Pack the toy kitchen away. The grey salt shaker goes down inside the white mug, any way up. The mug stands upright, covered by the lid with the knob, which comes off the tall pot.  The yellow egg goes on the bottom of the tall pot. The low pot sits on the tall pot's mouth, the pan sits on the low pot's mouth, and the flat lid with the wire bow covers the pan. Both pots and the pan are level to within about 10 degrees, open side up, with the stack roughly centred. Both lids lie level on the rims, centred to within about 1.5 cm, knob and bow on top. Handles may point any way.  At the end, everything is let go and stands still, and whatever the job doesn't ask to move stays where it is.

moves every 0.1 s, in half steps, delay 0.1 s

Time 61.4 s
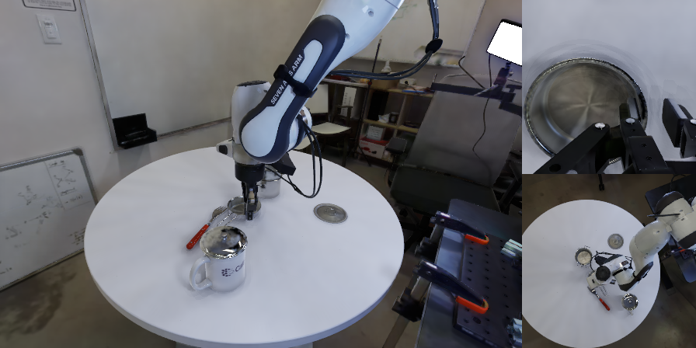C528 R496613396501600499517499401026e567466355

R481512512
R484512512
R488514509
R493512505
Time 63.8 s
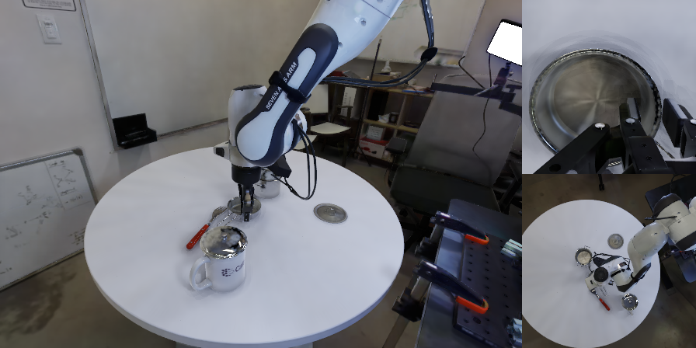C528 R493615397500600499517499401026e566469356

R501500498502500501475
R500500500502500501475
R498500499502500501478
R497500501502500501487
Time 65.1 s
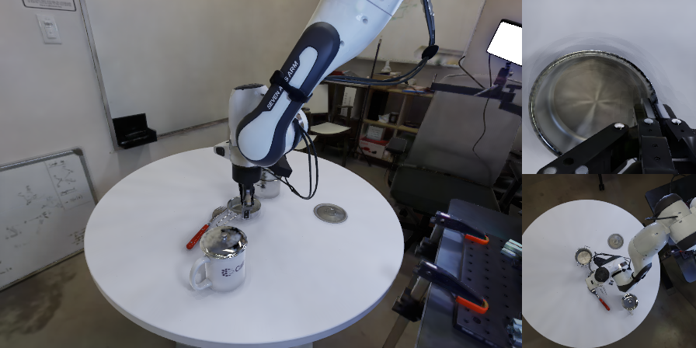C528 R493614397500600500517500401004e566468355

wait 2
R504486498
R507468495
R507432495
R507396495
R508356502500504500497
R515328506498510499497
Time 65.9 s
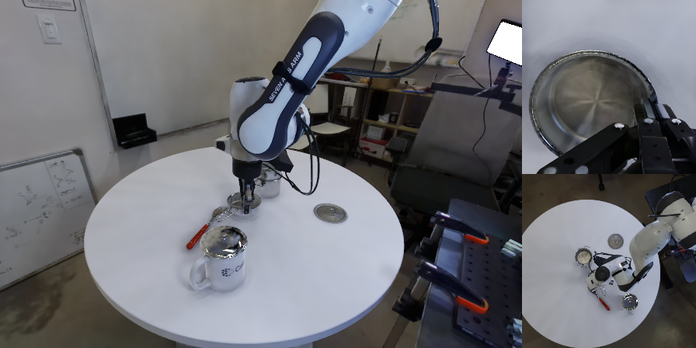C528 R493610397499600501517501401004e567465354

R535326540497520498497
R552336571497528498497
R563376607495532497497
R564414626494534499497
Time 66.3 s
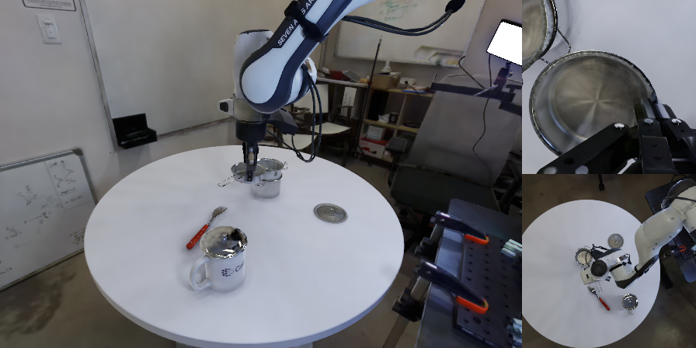C528 R496586406500600503508503400004e575452351

R552464619493532501497
R533500608492528502497
R514524568492522502497
R500540537492516502497
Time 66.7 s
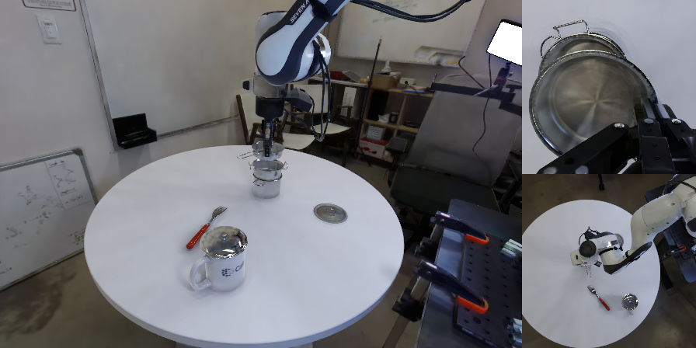C528 R507579424501600503493504400003e581450355

R487532511492510502497
R477518503494506503497
R475502504494504506497
R472494505496504507497
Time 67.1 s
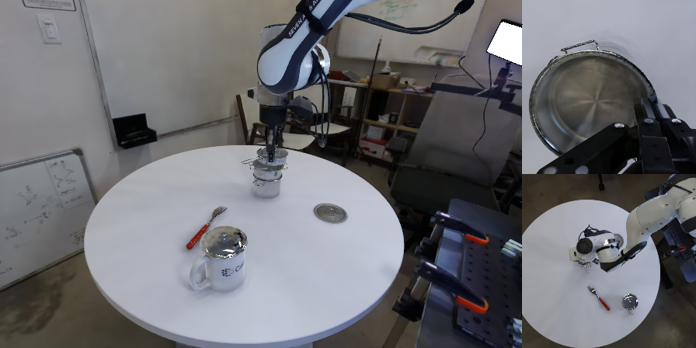C528 R510585427503600502489502401003e579453358

R475492504496504507497
R475492504496502507497
R479494504497502505497
R486498501
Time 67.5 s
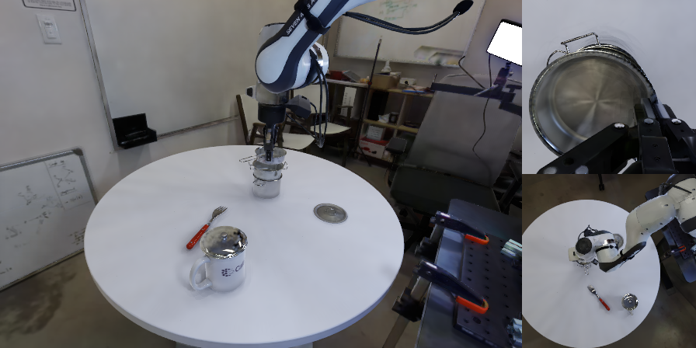C528 R508584427501600501487502401003e579453358

R494502499
hold
hold
R504500500
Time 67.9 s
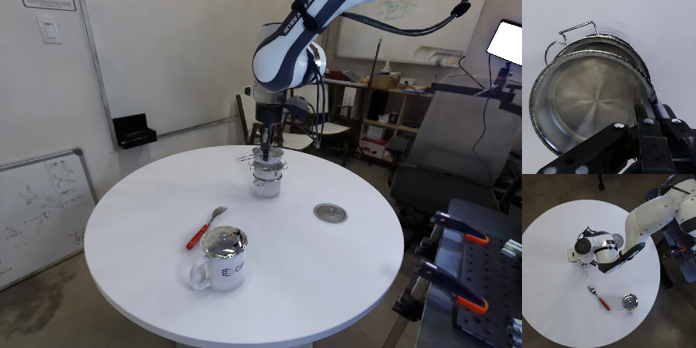C528 R506584427499600501486501401003e579454358

R504498500
R503496499
R503496499
hold
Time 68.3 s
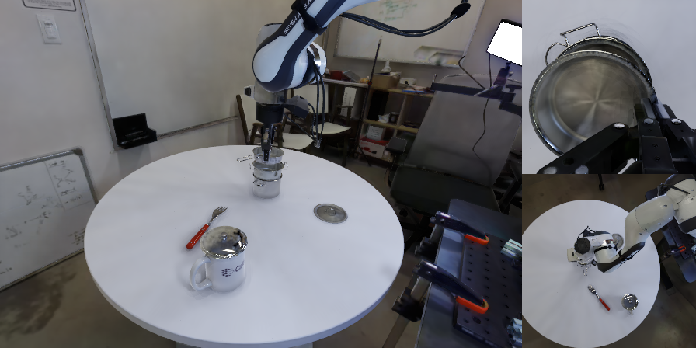C528 R507584427500600500486500401003e579454359

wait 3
R500508500
R499516502
R503526499
R505534496
R504528498
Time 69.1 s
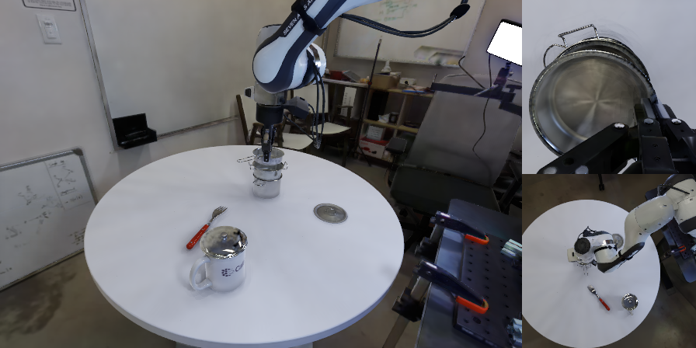C528 R507585427500600500487500401003e579454359

R500522500
R498512503
R497508505
R496506507
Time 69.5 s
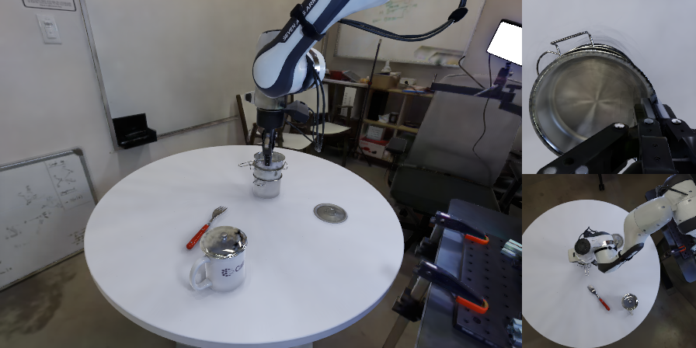C528 R508588426501600499487499401003e578456359

R496506507
R497506505
R499506502
R501506498
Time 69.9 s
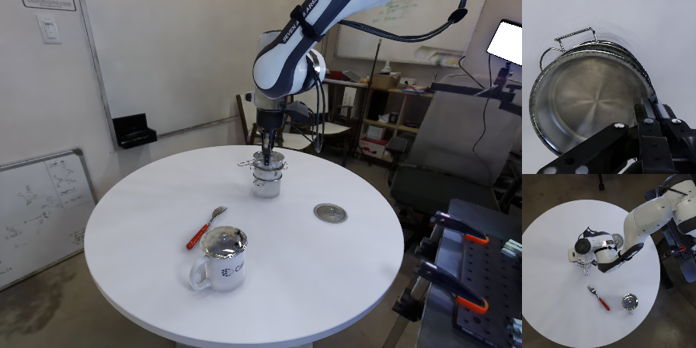C528 R507588427500600500487500401003e578456360

hold
hold
hold
hold
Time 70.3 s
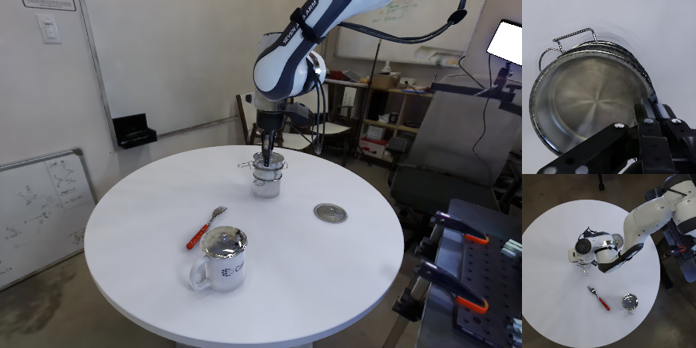C528 R507589427500600500487500401003e578456360

hold
R501498498498500499522
R501498498498500499522
R501498498498500499520
R501496498498500499511
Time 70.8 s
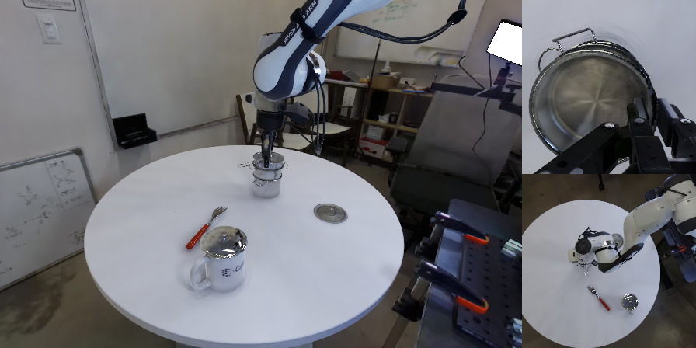C528 R507589427500600500487500401019e578456360

R505482496
R509466492
R518446489
R529430486
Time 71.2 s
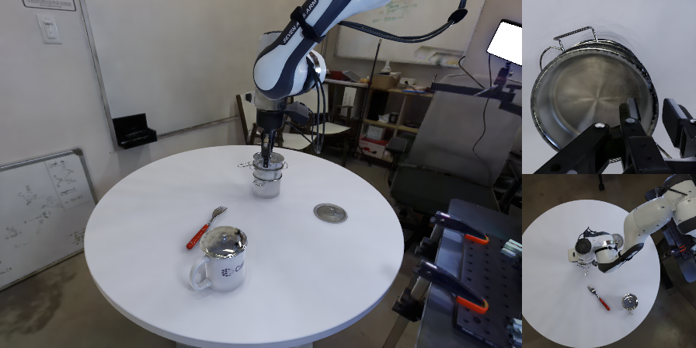C528 R507587427499600501487500401026e578455359

R555442481
R580458477
R617492465499498497500
R642518457
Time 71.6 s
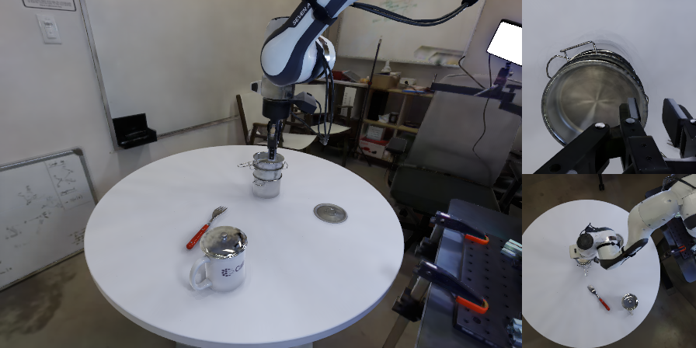C528 R512581426499600500487499401026e583449357

R655542450
R662554445
R653560445502498501500
R642560449
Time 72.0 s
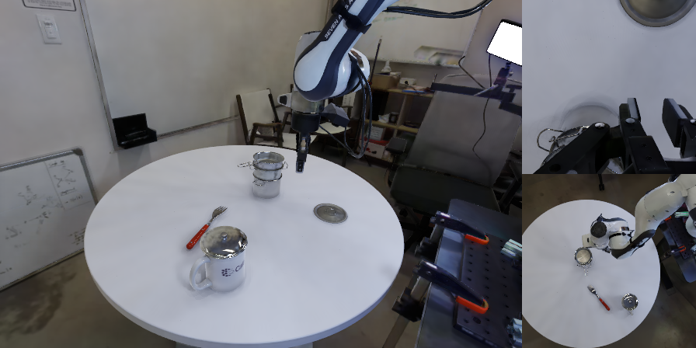C528 R534589420500600499488499401026e589444356

R616556458
R594552464
R565544470
R543542476
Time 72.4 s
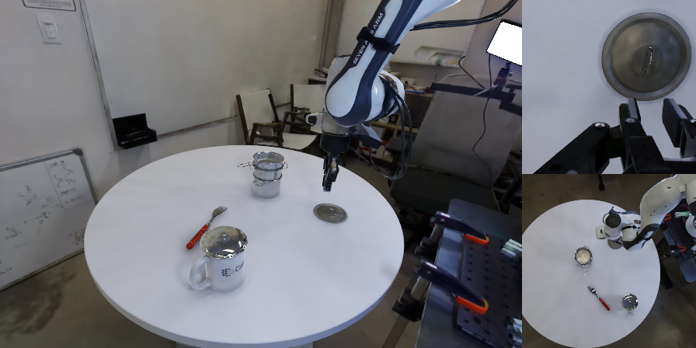C528 R552599413501600499488499401026e592443358

R521530487
R506520497
R498510503
R494504506
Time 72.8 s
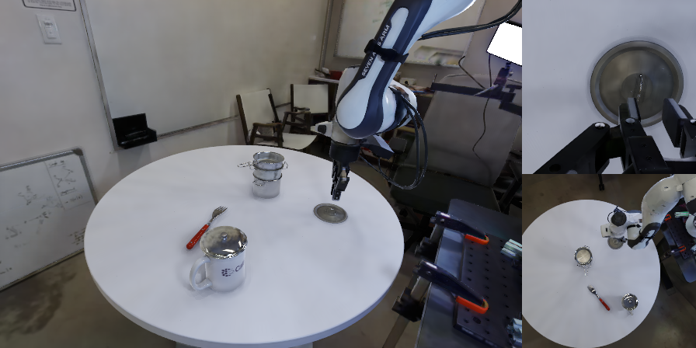C528 R557603410500600499488499401026e593444359

R494502506
R494502506
R494502506
R497504505
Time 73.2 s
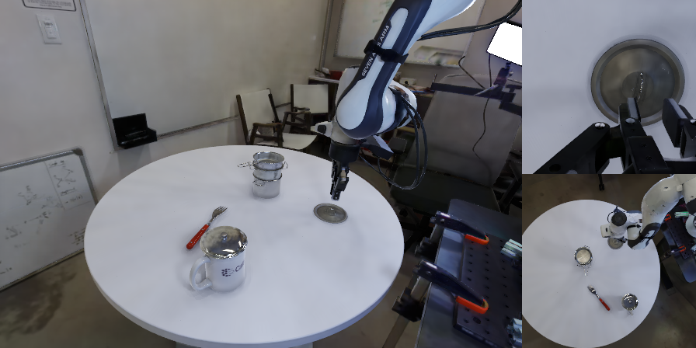C528 R557603410500600500488500401026e593444359

R498504503
R498504503
R498502503
R496500502
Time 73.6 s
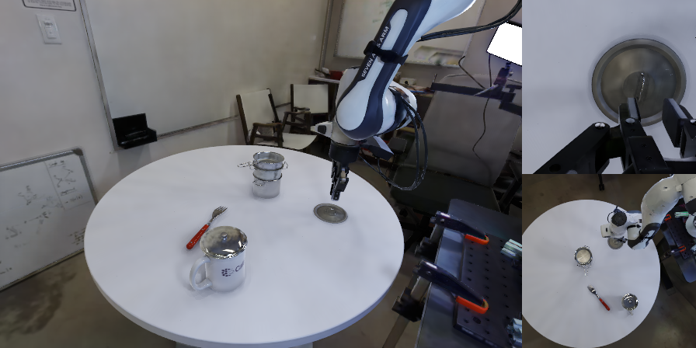C528 R557603411500600500488500401026e593444360

R496500502
hold
hold
hold
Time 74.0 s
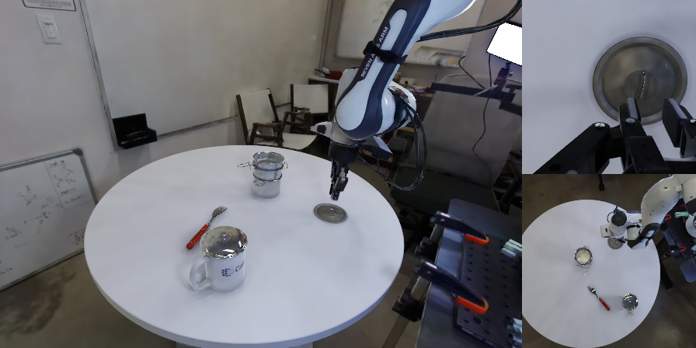C528 R556603411499600500488500401026e593444360

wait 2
R498514503498506499500
R497530510498512499500
R498552508500520500500
R499570506501528498500
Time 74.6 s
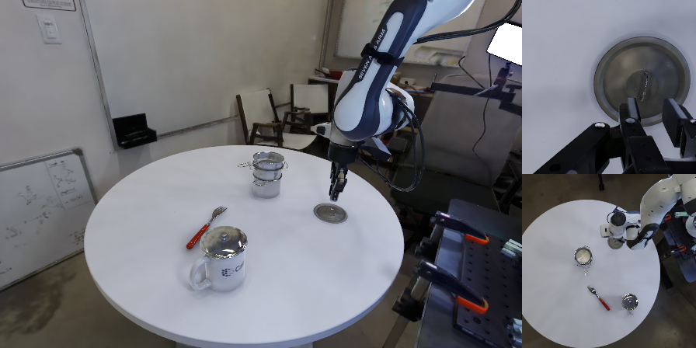C528 R556605411499600500486500401026e592446361

R500570500501524498500
R502562497501516498500
R498540496503510499500
R496520500502506501500
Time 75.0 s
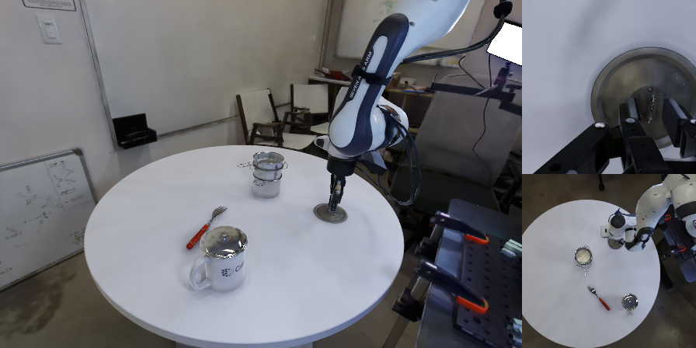C528 R557614411500600499478499402026e588452365

R495504501502506501500
R495498501
R496496502
hold
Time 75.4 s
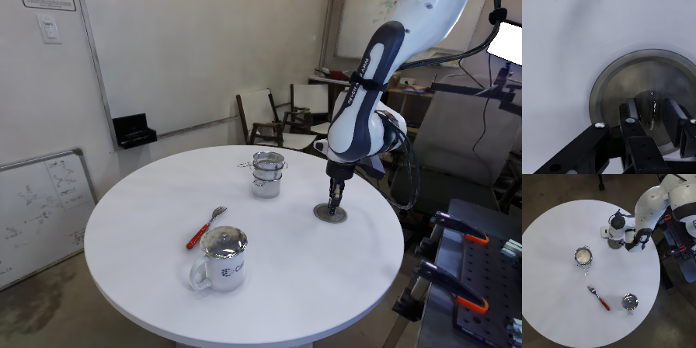C528 R557616411500600500478500403026e587454366

hold
hold
R500498500500502500475
R501498498500500500475
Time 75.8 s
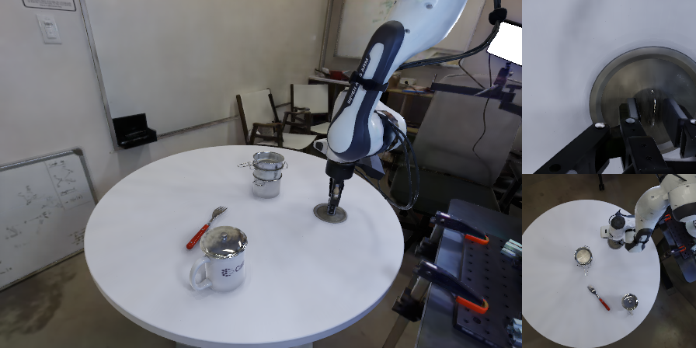C528 R557616411500600500475500403024e587454366

R501498498500500500478
R501498498500498500487
hold
hold
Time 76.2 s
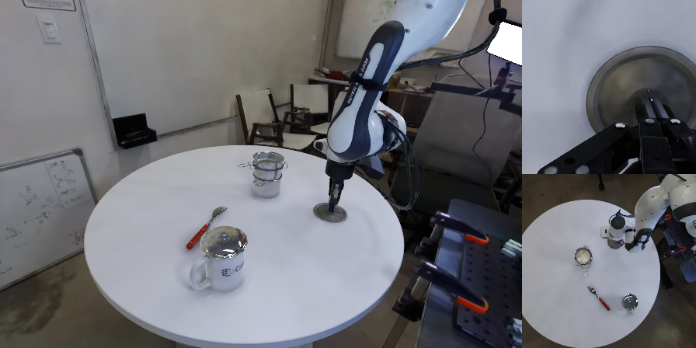C528 R556616411500600500475500403002e587454366

hold
hold
hold
hold
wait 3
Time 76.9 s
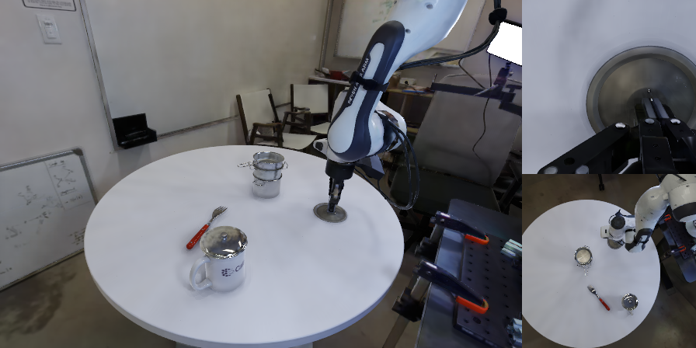C528 R556616411500600500475500403002e587453366

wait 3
R505480496
R508462491
R504428493
R499398497
R479366509
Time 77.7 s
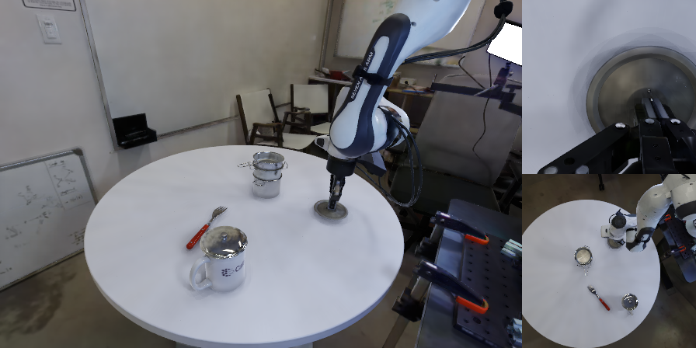C528 R556611411499600501476500403002e589450364

R457342519
R423342534
R394352548
R368384565
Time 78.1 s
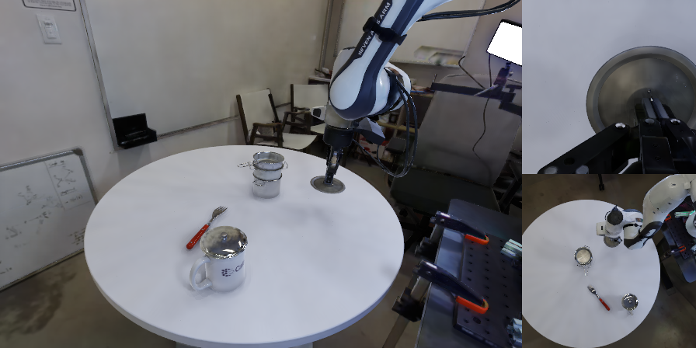C528 R550591416498600501477500403002e595440355

R351414579499504495498
R343452590499504495498
R339482597497504494498
R351516592497502494498
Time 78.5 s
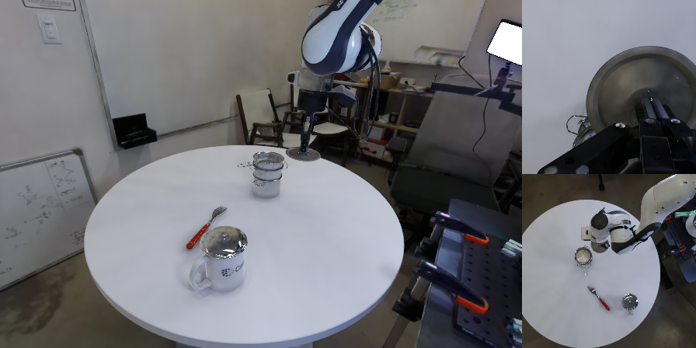C528 R530573425497600501476500403002e593439352

R363540587497502494498
R394556561497502494498
R421562538497502494498
R448550519497502494498
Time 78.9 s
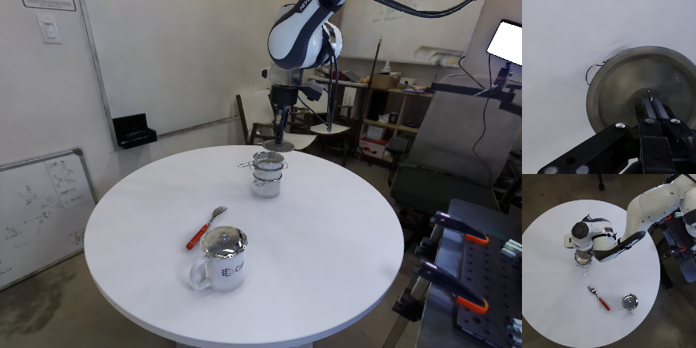C528 R515574436498600501476501403002e585448358

R464534507
R472518500
R476508498
R480506495
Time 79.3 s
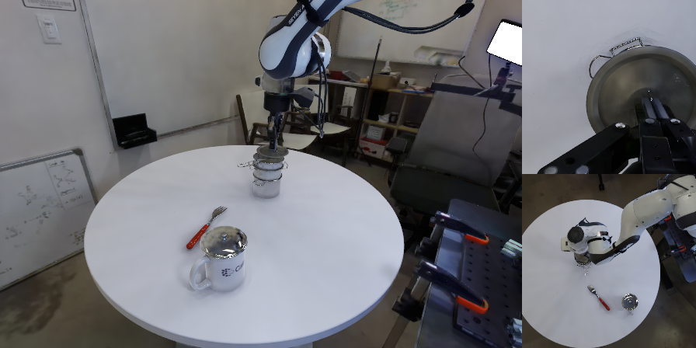C528 R511579439499600501476501403002e581454361

R481508494
R484510496
R489510499
R495508501
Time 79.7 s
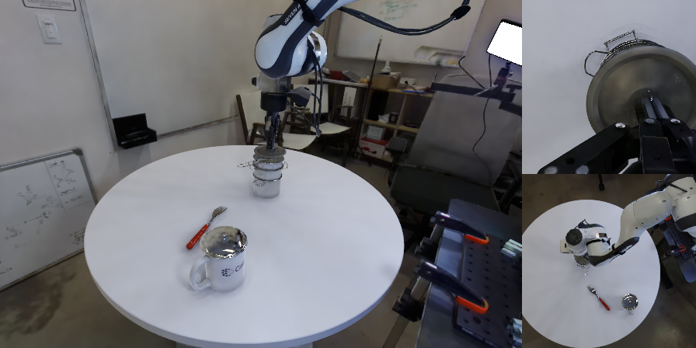C528 R509579438500600500476500403002e580456361

hold
hold
R503496499
R502496497
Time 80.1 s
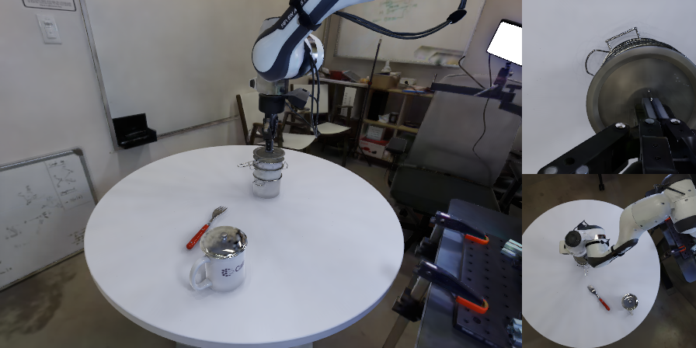C528 R509581439501600500475501403002e578457362

R500496496
R499496493
R501496494
R500496496
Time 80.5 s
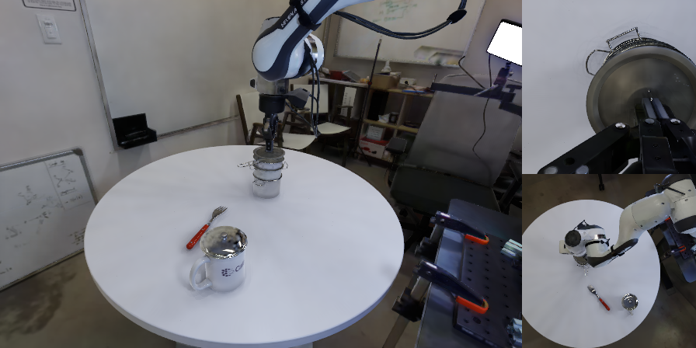C528 R509581439501600500475500403002e578457362

R502496497
R502496497
R502496497
R502496497
R502498497
R503498495
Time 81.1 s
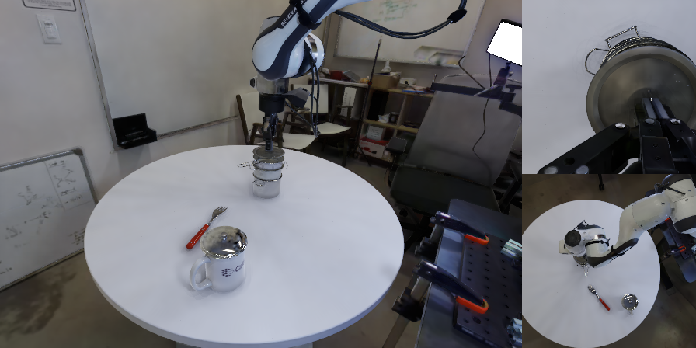C528 R508580439500600500475500403002e579457362

R505500496
R505502496
R504502498
hold
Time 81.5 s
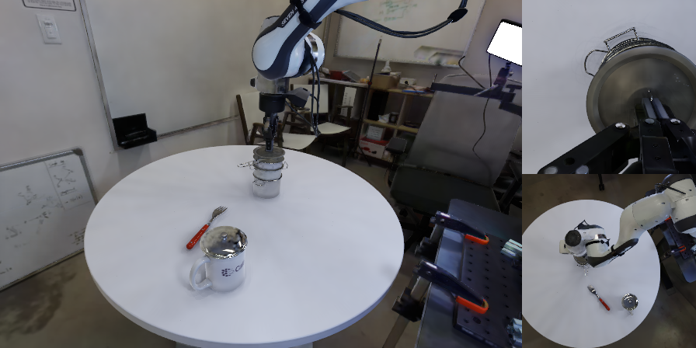C528 R509580438501600500475500403002e579457361

hold
hold
hold
hold
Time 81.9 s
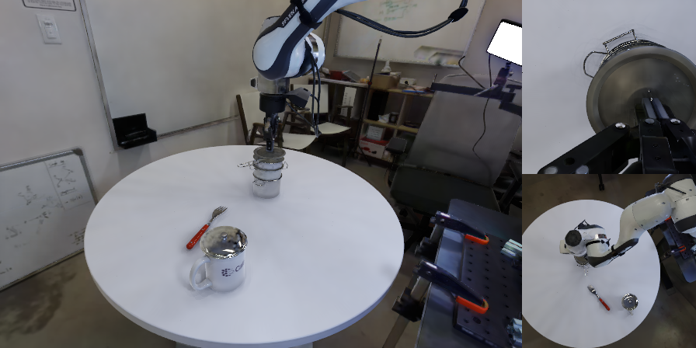C528 R509580438501600500475500403002e579456361

R495508501
R489516503
R493524501
R494530499
R496530500
R493524505
R490520506
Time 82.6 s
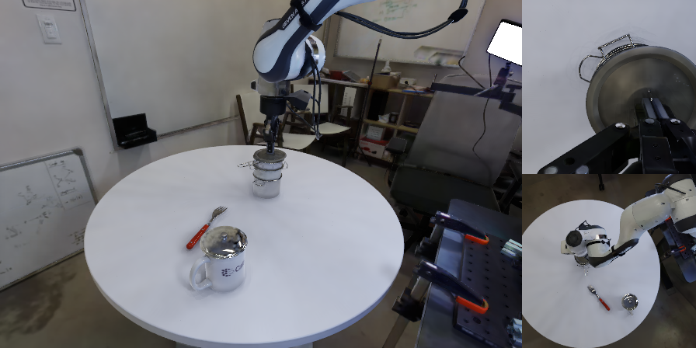C528 R510582437501600499475499403002e579457361

R489514507
R489514507
R489514507
R491514508
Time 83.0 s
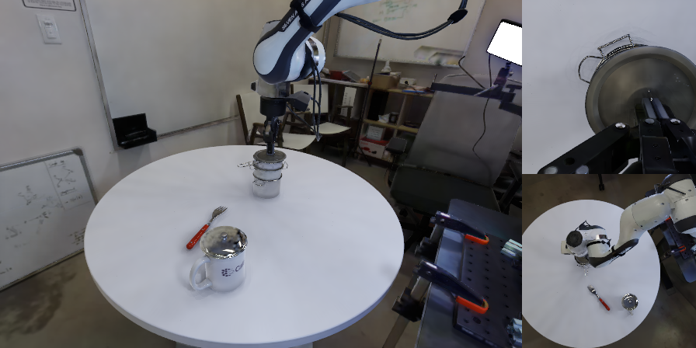C528 R510582437501600499475499403002e578457361

R492510507
R494506506
R494500506
R495498504
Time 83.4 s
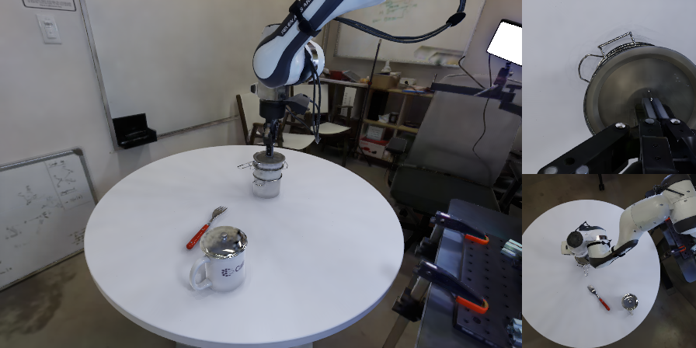C528 R509584437500600500475500403002e578458362

R495498504
hold
hold
hold
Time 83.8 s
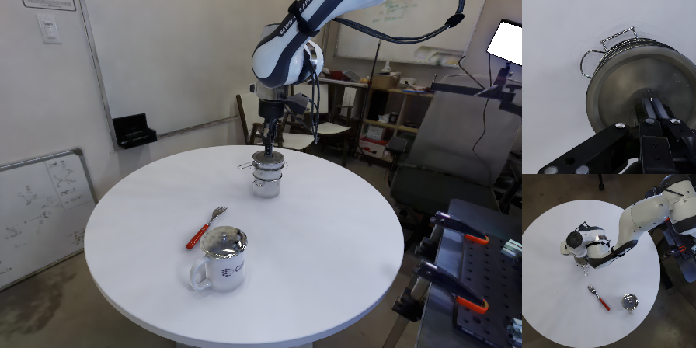C528 R508584438500600500475500403002e578458362

hold
hold
R504500498500500500540
R504500498500500500540
R504500498500500500540
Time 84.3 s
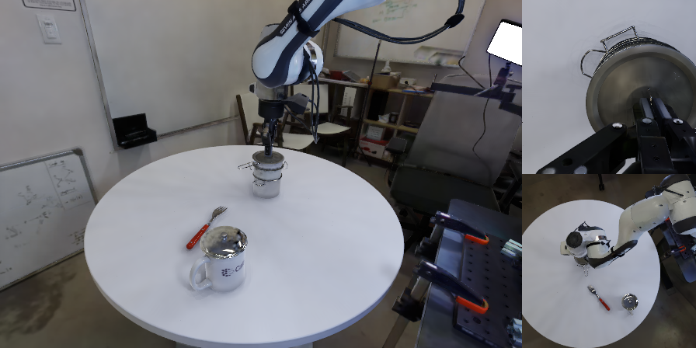C528 R508584438500600500475500403010e578458362

R504500498500500500532
R504500498500500500523
R504500498500500500514
R504500498500500500506
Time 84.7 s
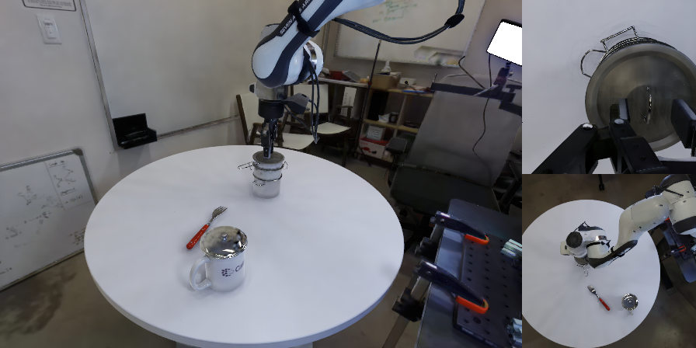C528 R508584438500600500475500403043e578458362

hold
hold
hold
hold
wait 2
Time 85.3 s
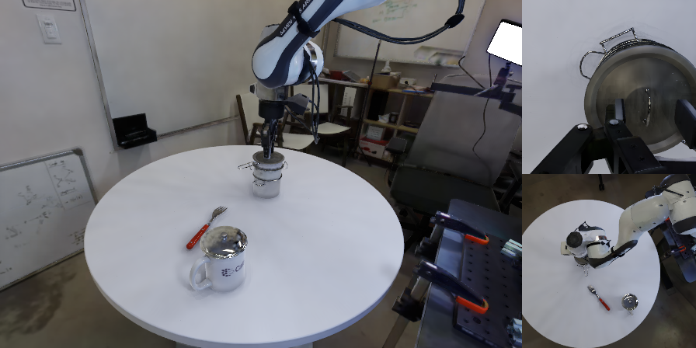C528 R508584437500600500475500403045e578458362

hold
R500496500
R500496500
R504476498
R507456492
R511424488
R517398482
R521396480
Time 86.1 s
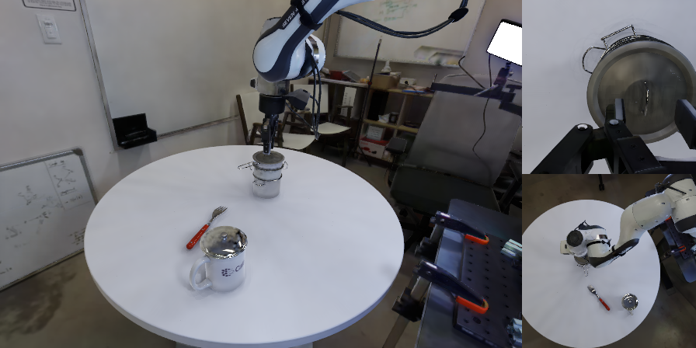C528 R508579438499600501475501403045e579455361

R524404479
R522438482
R520470486499500495500
R517494491499500493500
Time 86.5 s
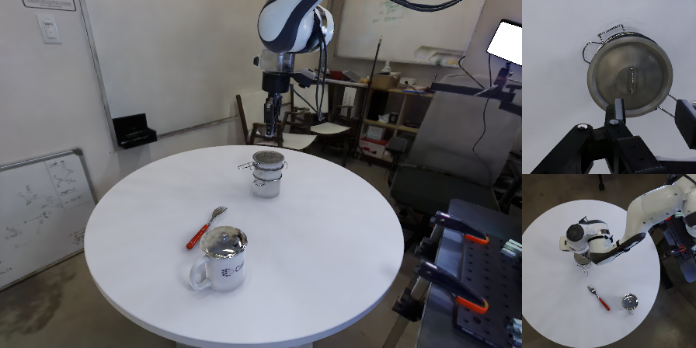C528 R509565436497600500475500403045e584448357

R515504495499500493500
R511504497499498493500
R509500500501498494500
R506498501
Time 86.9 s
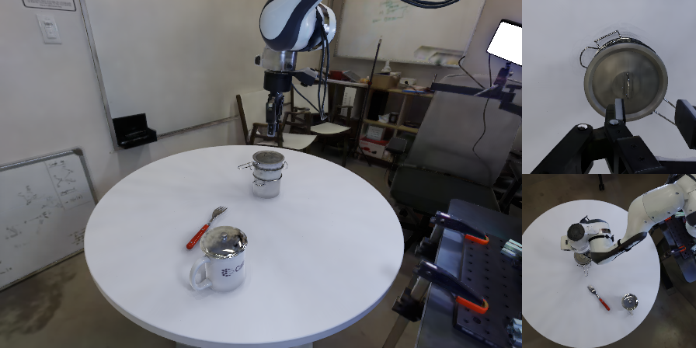C528 R510565435498600499475499403045e585447356

R503498502
R502498504
R501498503
R500498504
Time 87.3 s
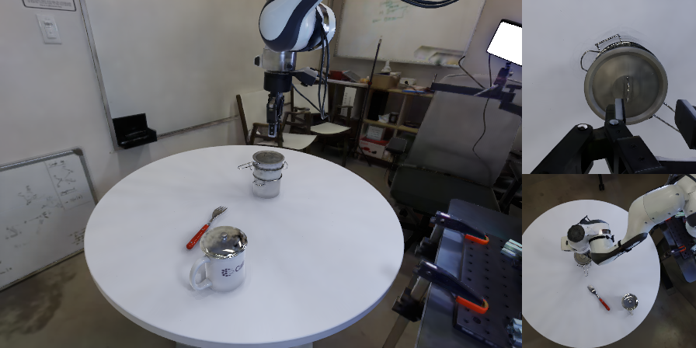C528 R511565434500600500476500403045e584447356

R498498503
hold
R496498502
hold
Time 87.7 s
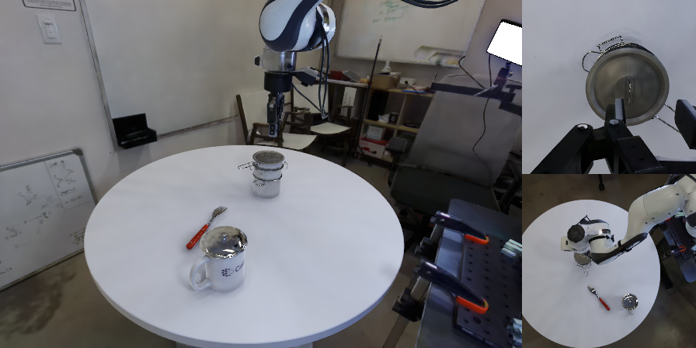C528 R511565435500600500476500403045e584447356

hold
hold
hold
hold
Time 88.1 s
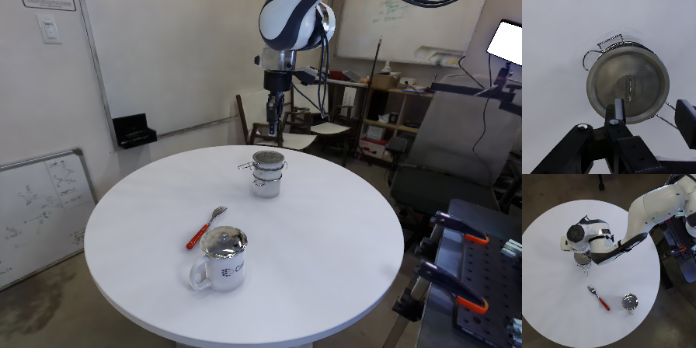C528 R511565435500600500476500403045e584447356

hold
hold
hold
hold
